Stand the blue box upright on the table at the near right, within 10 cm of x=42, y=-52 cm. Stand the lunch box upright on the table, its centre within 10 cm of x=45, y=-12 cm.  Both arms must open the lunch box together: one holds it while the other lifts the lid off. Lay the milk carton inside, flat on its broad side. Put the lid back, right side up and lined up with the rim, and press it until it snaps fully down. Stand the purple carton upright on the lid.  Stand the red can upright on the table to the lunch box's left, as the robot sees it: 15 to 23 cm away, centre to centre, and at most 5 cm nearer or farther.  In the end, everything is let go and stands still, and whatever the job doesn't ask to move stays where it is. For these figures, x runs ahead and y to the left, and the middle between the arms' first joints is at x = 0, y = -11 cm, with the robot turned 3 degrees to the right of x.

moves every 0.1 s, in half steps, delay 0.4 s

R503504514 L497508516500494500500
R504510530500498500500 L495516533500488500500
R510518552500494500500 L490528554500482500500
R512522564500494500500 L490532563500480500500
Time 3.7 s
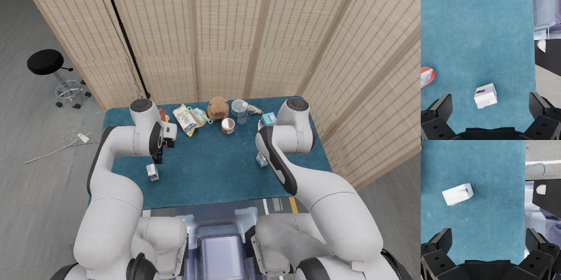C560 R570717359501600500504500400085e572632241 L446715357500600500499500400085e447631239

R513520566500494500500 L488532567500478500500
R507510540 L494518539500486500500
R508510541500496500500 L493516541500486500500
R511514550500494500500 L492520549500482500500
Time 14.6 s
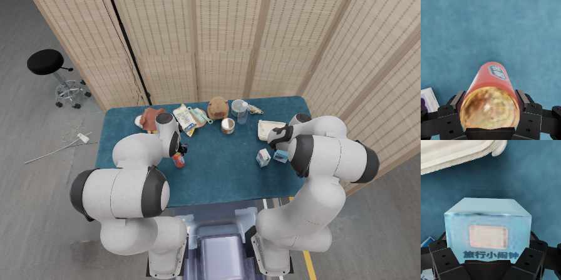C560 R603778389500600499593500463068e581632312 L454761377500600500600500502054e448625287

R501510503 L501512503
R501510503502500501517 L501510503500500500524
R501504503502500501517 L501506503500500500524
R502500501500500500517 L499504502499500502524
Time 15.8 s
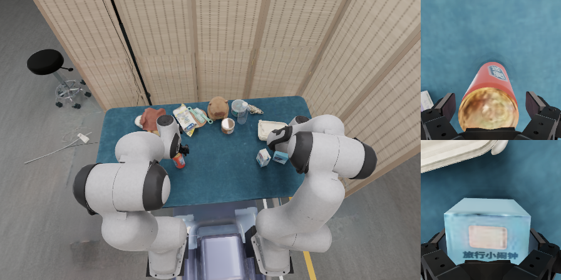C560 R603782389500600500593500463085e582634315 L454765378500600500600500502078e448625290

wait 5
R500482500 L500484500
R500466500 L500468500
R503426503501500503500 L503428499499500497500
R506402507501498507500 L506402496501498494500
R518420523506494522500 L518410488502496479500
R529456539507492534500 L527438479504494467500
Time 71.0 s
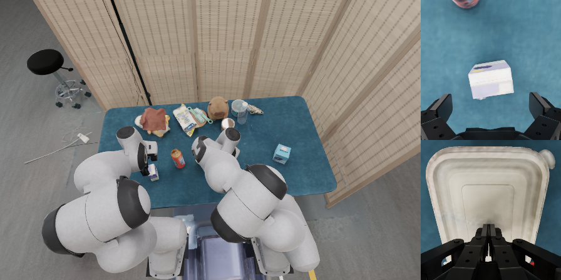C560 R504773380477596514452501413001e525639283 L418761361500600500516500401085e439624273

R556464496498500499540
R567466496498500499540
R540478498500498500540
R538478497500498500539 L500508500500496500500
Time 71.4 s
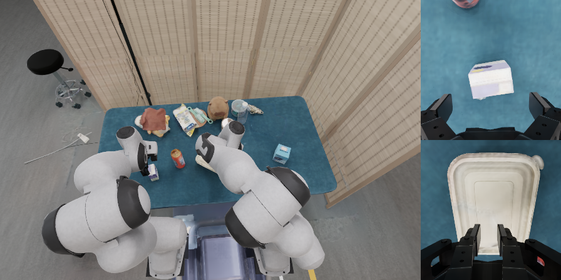C560 R508761380477596513451500413025e534633279 L418761361500600500516500401085e439624273

R550476495501500498531 L502516501500492500500
R572464499500500500523 L504524500500490500500
R540478498498498499515 L504516502500494500500
R537480496498498499506 L504524502500490500500
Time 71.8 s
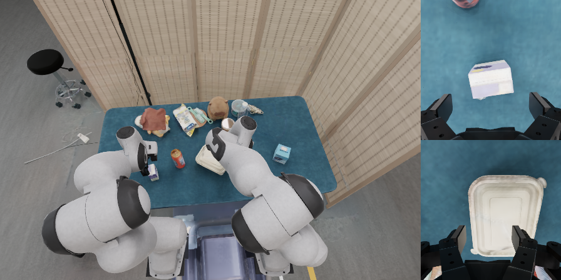C560 R518755380477596513452500412058e538631275 L418761361500600500516500401085e439624274

R548474499 L504534502500486500500
R568464499 L506550501500484500500
R564466497 L506556502500490500500
R558468497 L503556503
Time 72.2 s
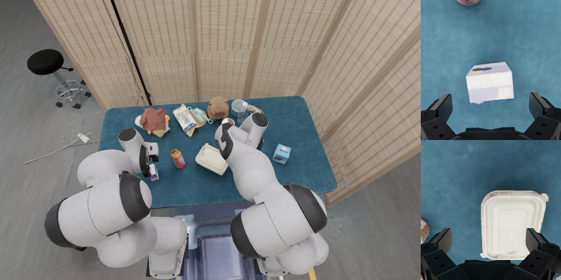C560 R528750380476596513452500412085e538631271 L418764361500600500521500402085e440624277

R537480496 L500538504
R520488498 L500524504
R514492497 L500516504
R513492499 L500516500500500500460
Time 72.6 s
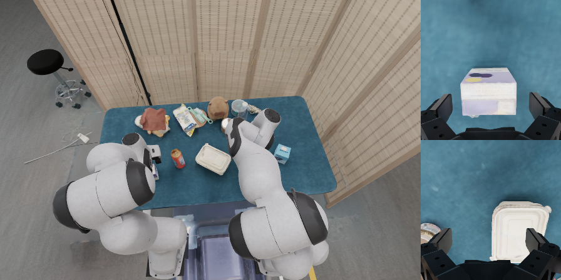C560 R540744381477597512452500412085e537632268 L419774360500600500530500405085e440625287

R507496499 L499510502500500500460
L501498503500500500460
L499498502500500500460
L500500500498500499460
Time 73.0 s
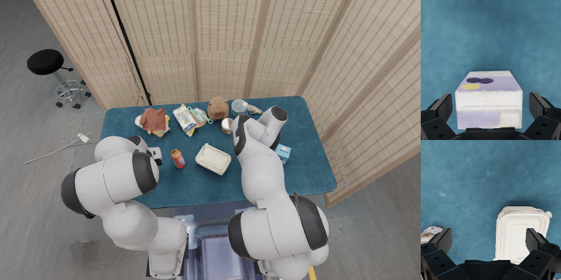C560 R545741381477597512452500412085e537632267 L419779360500600500530500405083e441626294

L500500500498498499460
L500500500500498500460
L499502502500500500460
hold
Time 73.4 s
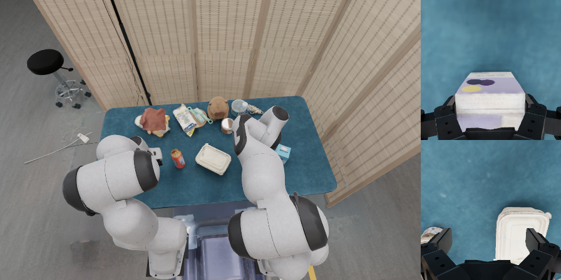C560 R546741381477597512452500412085e537632267 L419780361500600500530500404059e441627296

hold
hold
hold
L499488502
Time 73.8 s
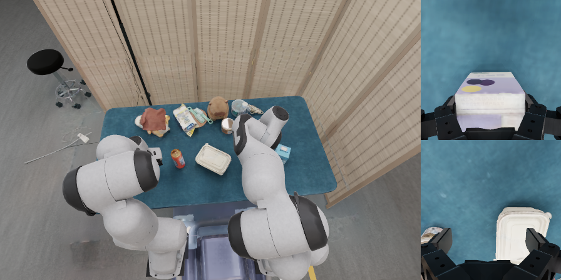C560 R546741381477597512452500412085e537632267 L419780361500600500530500405059e441627296

L499474502
L500462500
L501464498
L499476497
L500482500
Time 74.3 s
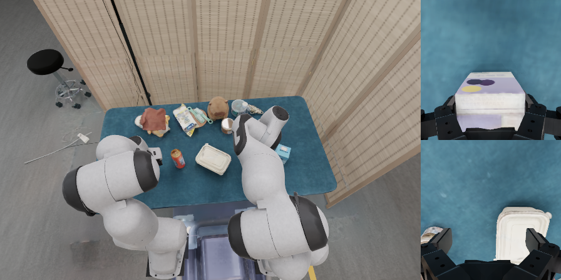C560 R546741381477597512452500412085e537632267 L419779361500600500530500405059e441627294

L500482500
L500486500
L500488500
L500486500
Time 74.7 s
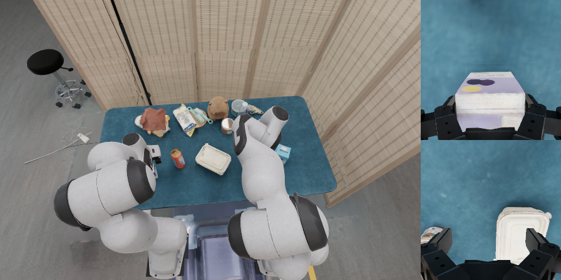C560 R546741381477597512452500412085e537632267 L419773361500600500530500405059e440625287

L502482501
L500486500
L500494500
hold
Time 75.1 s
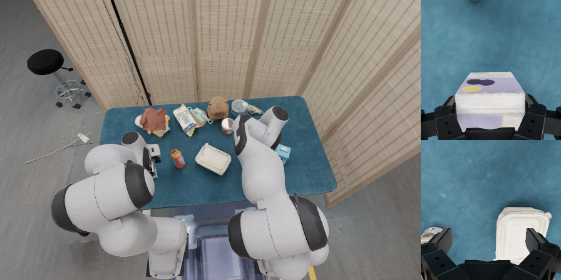C560 R546741381477597512452500412085e537632267 L419771361500600500530500405059e440625284

hold
hold
L513494495
L526488490
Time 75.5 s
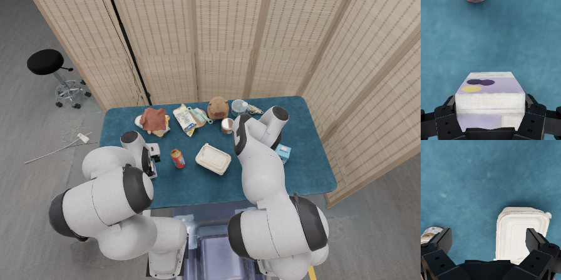C560 R546741381477597512452500412085e537632267 L419769361500600500530500405059e440624282

L550478480
L561474476
L561474476
L561476481
L564476484
L572476485
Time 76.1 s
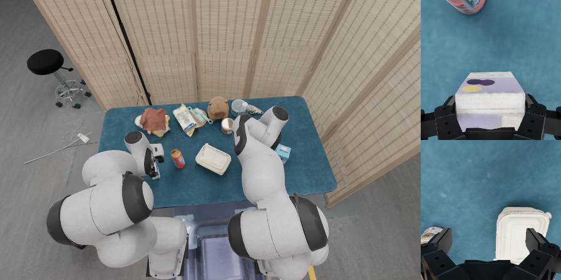C560 R546741381477597512452500412085e537632267 L426766358500600500530500405059e441624275

L543486490
L541488496
L553486499
L579480499
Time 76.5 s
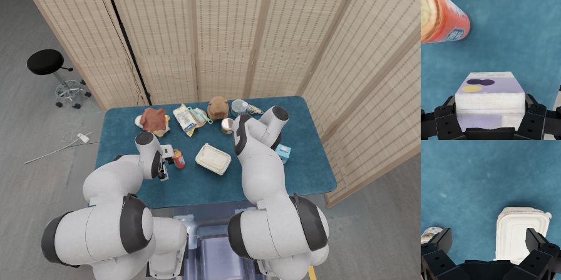C560 R546741381477597512452500412085e537632267 L438761354500600500530500405059e442624265

L548486499
L539490506
L552488512
L579484515
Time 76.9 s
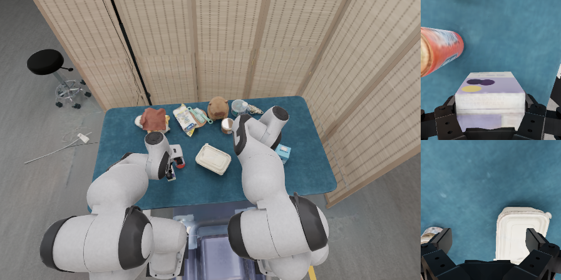C560 R546741381477597512452500412085e537632267 L449758353500600500530500405059e442625260

L551492509
L539494510
L551492513
L578486521
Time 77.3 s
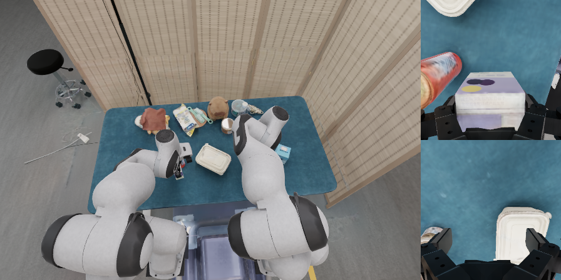C560 R546741381477597512452500412085e537632267 L460756355500600501530501405059e443625260

L550492511
L537496516
L547494523
L573492532
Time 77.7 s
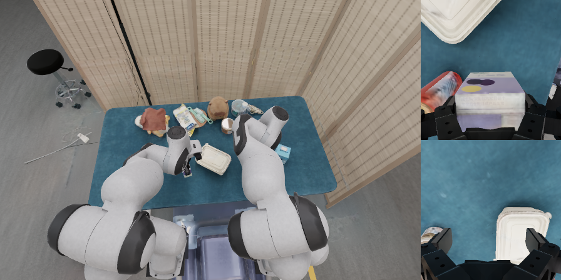C560 R546741381477597512452500412085e537632267 L468754357500600501530501405059e444624263

L548496521
L534500523
L540500533
L566500548
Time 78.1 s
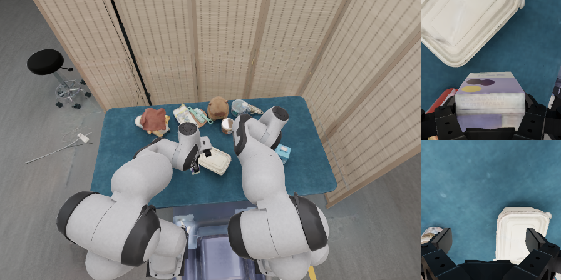C560 R546741381477597512452500412085e537632267 L481753361500600501530501405059e447624269

L544502530
L530504531
L532504536
L548508549
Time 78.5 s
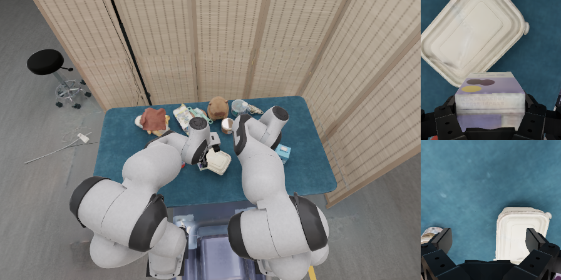C560 R546741381477597512452500412085e537632267 L491752367500600500530500405059e450624277

L532508531
L513514516
L507520509
L513528515
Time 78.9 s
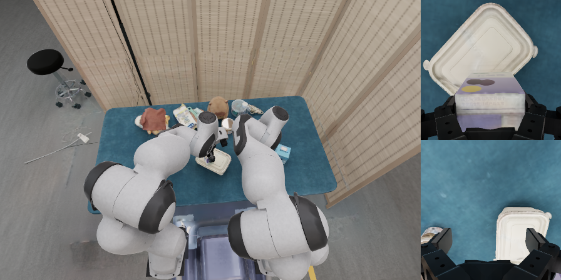C560 R546741381477597512452500412085e537632267 L499753374500600500530500405059e454625286

L515526515
L509510508
L503506503
L500510500
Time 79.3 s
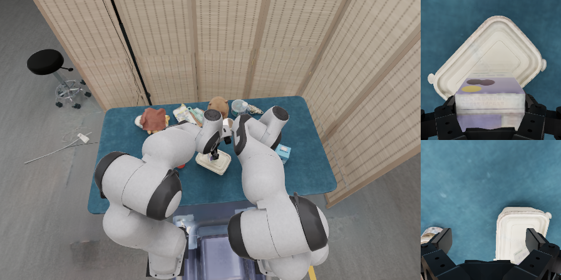C560 R546741381477597512452500412085e537632267 L502756378500600500530500405059e457626292

L500516500
L502516501
L501512503
L501512503
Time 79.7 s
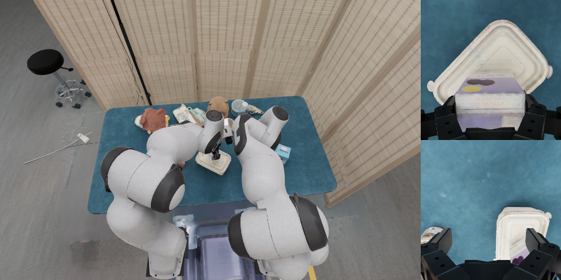C560 R546741381477597512452500412085e537632267 L504760380500600500530500405059e458628297

L501508503500500500524
L499504502500500500524
L499504502500500500524
L499502502500500500517
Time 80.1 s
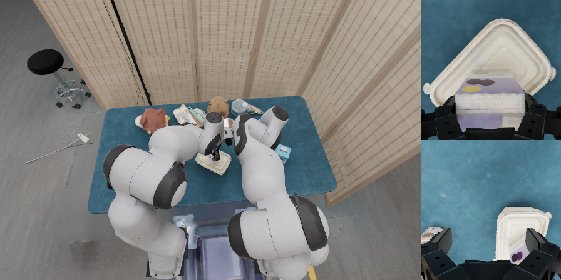C560 R546741381477597512452500412085e537632267 L504763380500600500530500405059e459628299

L500502500500500500508
hold
hold
hold
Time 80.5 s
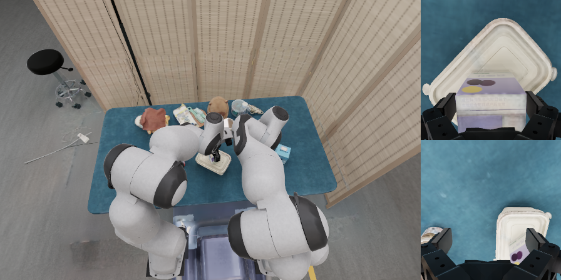C560 R546741381477597512452500412085e537632267 L504764380500600500530500405075e459629299

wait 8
L500486500
L500472500
L499434497
L496410494
L478404480
L460416467
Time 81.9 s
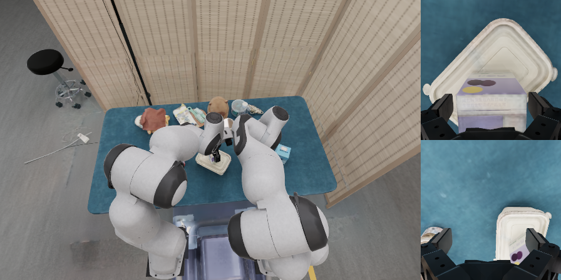C560 R546741381477597512452500412085e537632267 L504763380500600500530500405083e459628298

L456436466
L464444471
L482464481
L486478487
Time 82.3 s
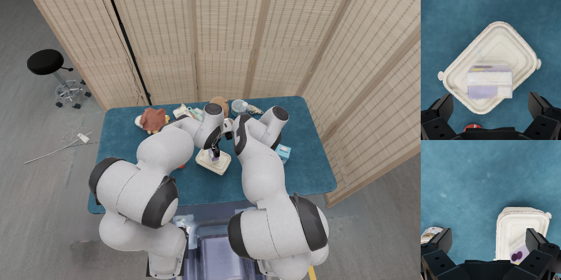C560 R546741381477597512452500412085e537632267 L501746378500600500530500405083e454625286

L493492495
L497496497
hold
hold
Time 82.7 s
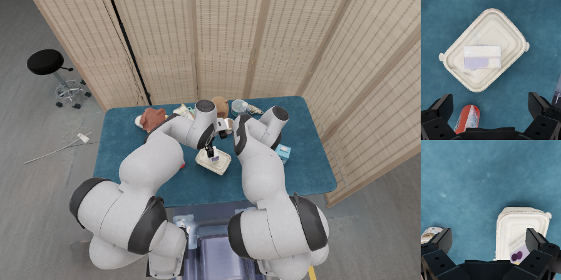C560 R546741381477597512452500412085e537632267 L495736373500600500530500405083e450624274

hold
hold
hold
hold
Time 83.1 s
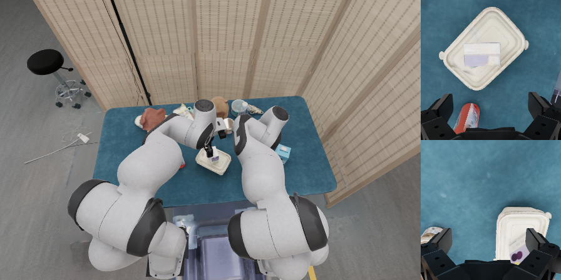C560 R546741381477597512452500412085e537632267 L494735373500600500530500405083e449624274

hold
hold
hold
hold
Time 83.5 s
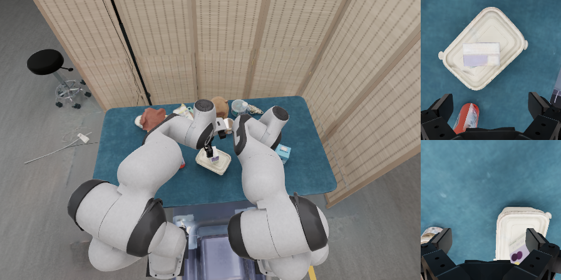C560 R546741381477597512452500412085e537632267 L494735373500600500530500405083e449624273

hold
hold
hold
hold
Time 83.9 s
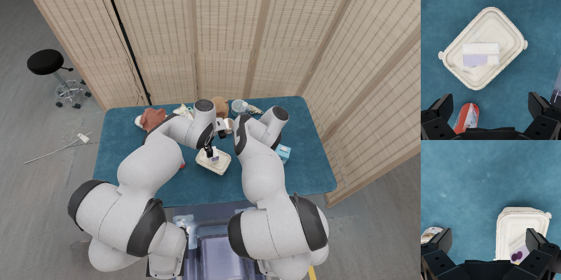C560 R546741381477597512452500412085e537632267 L494735373500600500530500405083e449624273

done
